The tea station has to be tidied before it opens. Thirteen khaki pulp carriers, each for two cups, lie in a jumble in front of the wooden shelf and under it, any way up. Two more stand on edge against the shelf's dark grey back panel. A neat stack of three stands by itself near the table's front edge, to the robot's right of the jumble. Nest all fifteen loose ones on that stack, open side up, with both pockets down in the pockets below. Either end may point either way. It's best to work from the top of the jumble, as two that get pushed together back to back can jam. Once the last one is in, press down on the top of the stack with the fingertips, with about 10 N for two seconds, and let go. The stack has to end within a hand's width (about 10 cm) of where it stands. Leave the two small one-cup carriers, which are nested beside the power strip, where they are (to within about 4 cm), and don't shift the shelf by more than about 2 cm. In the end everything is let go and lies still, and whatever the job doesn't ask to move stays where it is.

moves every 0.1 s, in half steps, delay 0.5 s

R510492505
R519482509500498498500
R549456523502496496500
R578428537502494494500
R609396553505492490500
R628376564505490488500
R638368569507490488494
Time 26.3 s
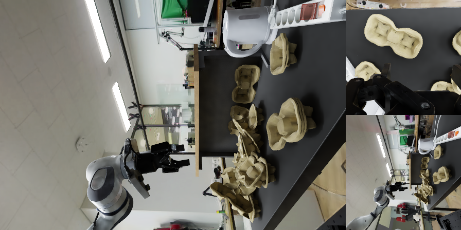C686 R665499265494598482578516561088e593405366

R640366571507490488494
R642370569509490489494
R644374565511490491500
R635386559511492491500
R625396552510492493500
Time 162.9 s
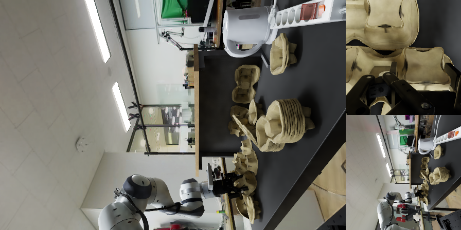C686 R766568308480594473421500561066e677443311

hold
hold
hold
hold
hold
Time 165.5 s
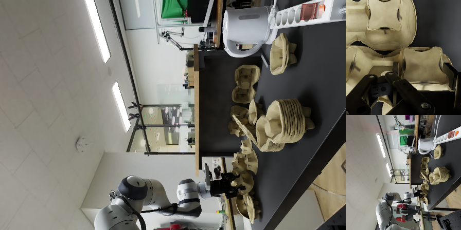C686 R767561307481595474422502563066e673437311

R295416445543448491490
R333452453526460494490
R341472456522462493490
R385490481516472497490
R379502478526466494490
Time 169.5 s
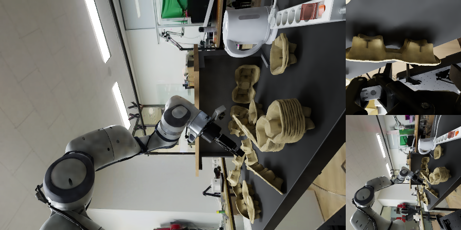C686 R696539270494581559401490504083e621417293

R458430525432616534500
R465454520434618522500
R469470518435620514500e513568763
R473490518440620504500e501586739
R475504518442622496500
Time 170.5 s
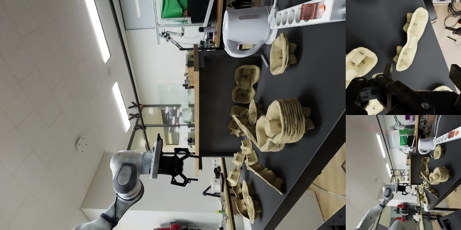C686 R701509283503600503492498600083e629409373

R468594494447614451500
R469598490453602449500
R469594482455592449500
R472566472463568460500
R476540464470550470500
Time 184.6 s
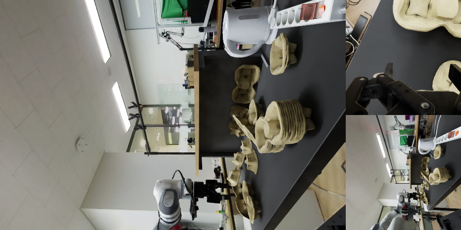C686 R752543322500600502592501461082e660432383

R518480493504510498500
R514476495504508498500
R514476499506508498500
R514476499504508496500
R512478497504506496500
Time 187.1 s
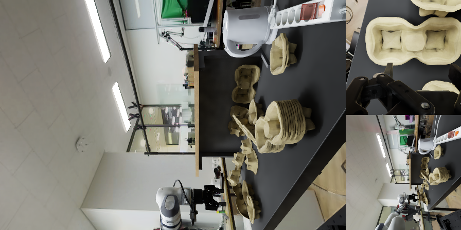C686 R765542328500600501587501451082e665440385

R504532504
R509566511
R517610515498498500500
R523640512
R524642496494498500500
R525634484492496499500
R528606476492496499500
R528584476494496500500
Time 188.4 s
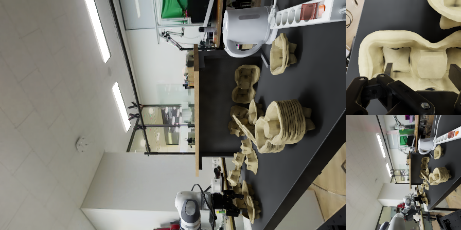C686 R764569333499600503587502450082e671450385

R525516484
R523514483496496498500
R523516485496496498500
R521516485496496498500
R521516485
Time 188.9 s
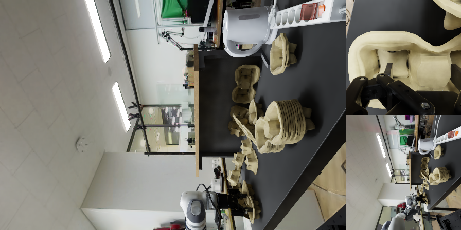C686 R764573333498600502587502451082e673453385

R521516485496496498460
R519516485496496498460
R513514487498496498460
R509508491498498500460
R500500496500500500460e500508504
R498500498500500500460
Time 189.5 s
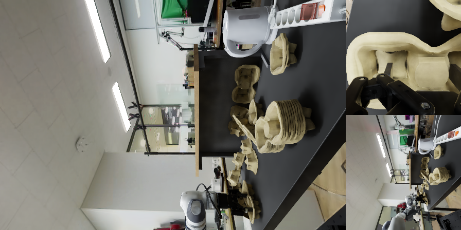C686 R766573333499600502587502451081e673454385

R496500498500500500460
R496500500
R494500500
R494500500
R494500500
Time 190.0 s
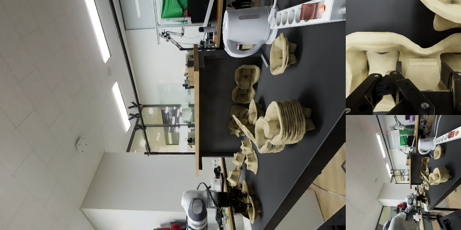C686 R768574331500600501588500452057e674456385

R488492495
R483484491
R467462480
R452440471
R432416464
R418400465504500502490
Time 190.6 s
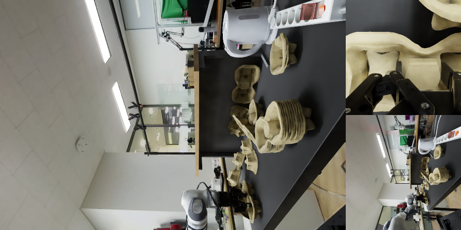C686 R768574330501600501588500452057e674456385

R400380466508494505490
R382366464510490505490
R357348453510482507490
R337340445512478507490
R321350442514476507490
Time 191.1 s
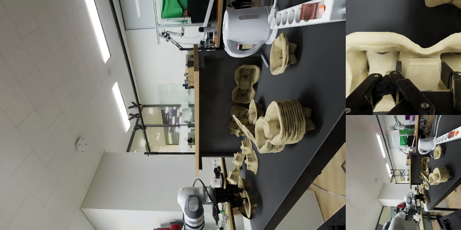C686 R764564321502600497588496453057e670451386

R315368444515474509490
R313398444515474509490
R317420442515472511490
R320446438513472511490
R324464435511470511490
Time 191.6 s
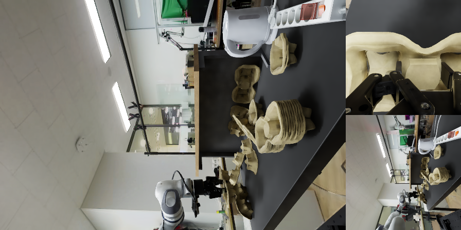C686 R749535307503600493593494464057e660437387

R326488433511470513490
R326504431509470513490
R328526431511472515490
R330540431511472515490e466448444
R332560429511470515490e468444430
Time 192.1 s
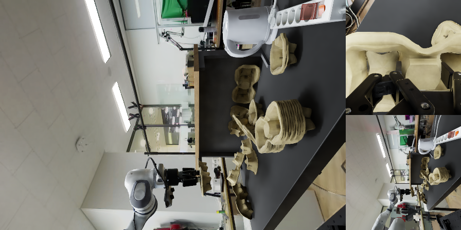C686 R722511290505600495598494481057e645422385

R336576427511470513490
R340600428511470511490
R340618426513470511490
R341636424513470511490
R342650426515468511490
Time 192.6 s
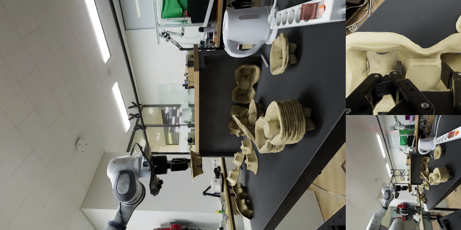C686 R693505271504600494600496501057e639416380

R358658437515470509490e457432303
R377660450518470505490e438440288
R417642475518476503490
R448622493518480499490
R479590513516484499490
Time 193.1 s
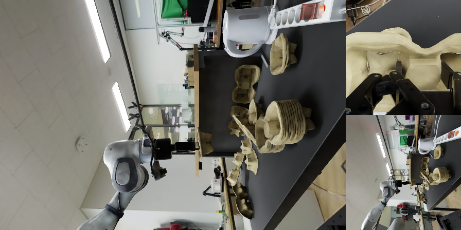C686 R669516254502600492599499516057e637409367

R498566524512486501490
R506548530510488505490
R508538531510488507490
R506536532510490507490
R502536530510492505490
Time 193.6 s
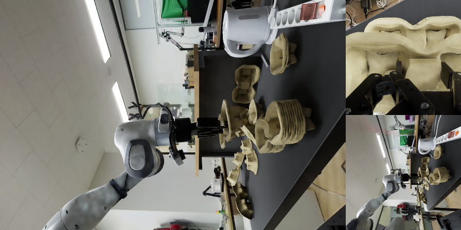C686 R650533242501600495597500525057e632402344

R500534528510494503490
R498530524508498503490
R497522516
R500512506
hold
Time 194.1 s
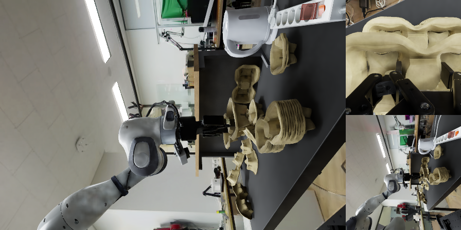C686 R651536243500600497596501530057e629401338

R500498496
R500496496
R500496498
R498496500
R498496500
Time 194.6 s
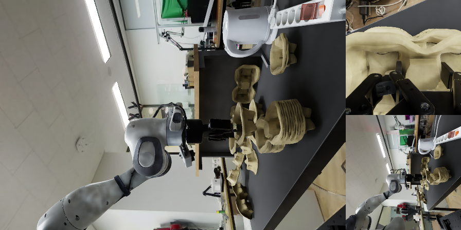C686 R651540246500600501595500530057e628401336

R498496500
R498496500
R498496500
R498496500
R496512498502500500490
R496528496
R496548494504502500490
R502568494508502497490
R510582499509502491490
R520590499509502485490
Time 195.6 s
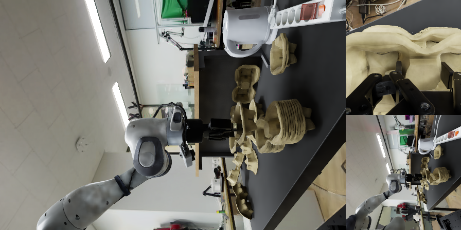C686 R651540245499600500595501530057e627401333

R528582502509502481490
R528574504511502483490
R526560504511502485490
R500500500500500500490
R500500500500500500490
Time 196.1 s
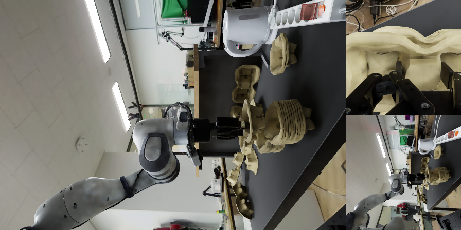C686 R647548244492600498595508530057e621401325

R498490504
R498492504
R496492504e517496517
R492496503
R492496505
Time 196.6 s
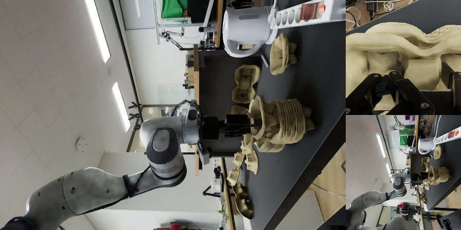C686 R648551242494600497595506530058e613402316

R494498506
R495498508
R496498506
R496498504
R496498504
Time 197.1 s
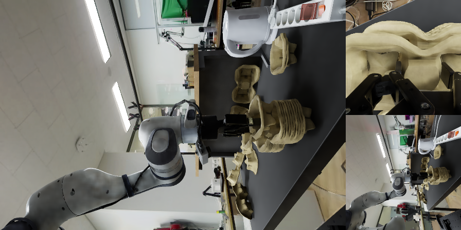C686 R648550242495600497596505529058e614402317

hold
hold
hold
hold
hold
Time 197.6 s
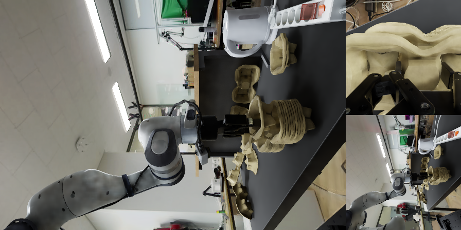C686 R648550242495600497595505530058e615402318

R502496500
R502490500
R504480500502500498490
R506474502
R512474505504500498490
R517478509506500496490
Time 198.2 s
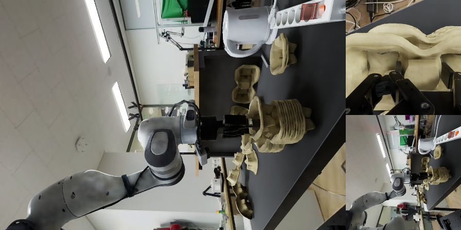C686 R647550243495600498595505530058e616402319

R518484507506498494490
R516488503506498494490
R510492499504500496490
R508492495
R507494492
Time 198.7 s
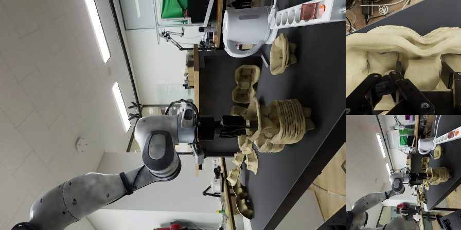C686 R649547245499600502596501529058e620401323

R507494492
R507494492
R507494492
R507494492
R504496494
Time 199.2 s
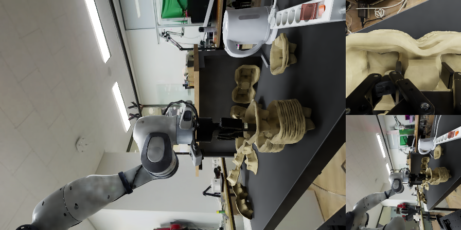C686 R650547246500600503596499529058e622401325

hold
hold
hold
hold
hold
hold
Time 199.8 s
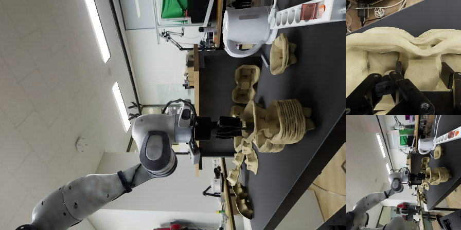C686 R650545245500600504596499529058e621401325

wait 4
R502506500498500500490
R504508500496500502490
R504514498492500503490
R506520494486502507490
R504520496486502507490
R506520500488502503490
R502518500492500501490
R498518498492500501490
R498522498494500502490
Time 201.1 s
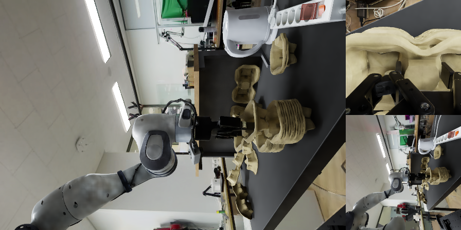C686 R651546244499600502596501529058e621401324

R502528498
R504534500
R506538498
R510536499496502496490
R514532499496502494490
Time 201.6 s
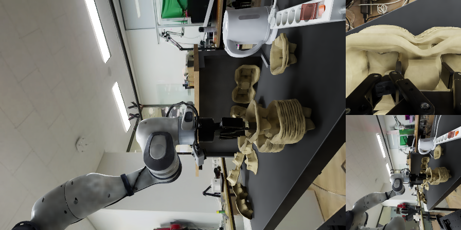C686 R651549244497600499596504529058e617402320

R520530499
R520530495
R520532495
R520534495
R518528495
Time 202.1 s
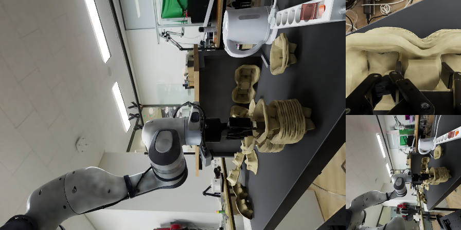C686 R649554245496600499596504528058e612403313

R518522495
R516512495
R516506497
R516508499496498498524
R516510499496498498524
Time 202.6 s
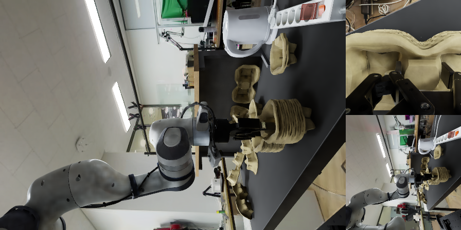C686 R649560245497600499596503528058e608406306

R516510499496498498524
R516508499496500498521
R518490499496500498508
R518474497
R518438497
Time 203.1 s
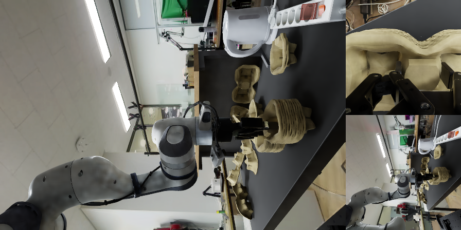C686 R649561244496600499596504528067e607407304

R512404499
R514398499488502505500
R516408505481508515500e639460669
R549436517473520520500
R585460523469532522500
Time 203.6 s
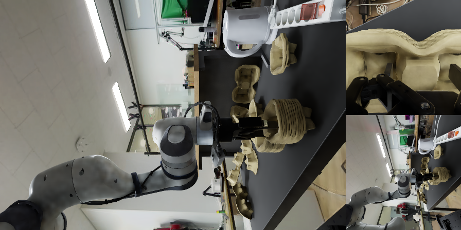C686 R653560245500600501596500527082e609406307

R605478525467538516500
R595486516469534510500
R612486503468540502500
R635482493464546496500
R659480488458550497500e665546609
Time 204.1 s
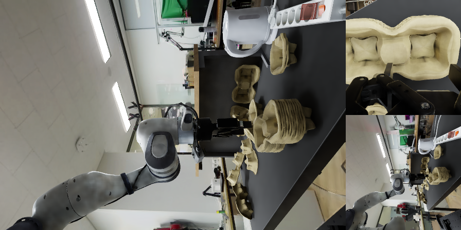C686 R667545246500600493599501516082e621401322

R673488493454554501500
R675496493448554505500
R673502489446554505500
R675500487446554501500
R663498484450550497500
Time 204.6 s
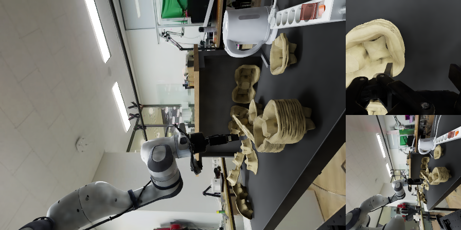C686 R695540251501598481599496488082e635405333

R653496482454546495500
R614496479462534496500e601624587
R582498477470526496500e574602563
R544500477478516499500
R520500477486510501500
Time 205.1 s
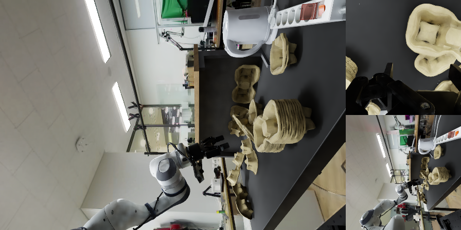C686 R725538254496592460591487461082e657415350

R503498480490508501500
R499496482492506499500
R497498482492506499500
R499500484492506499500
R499502488494504502500
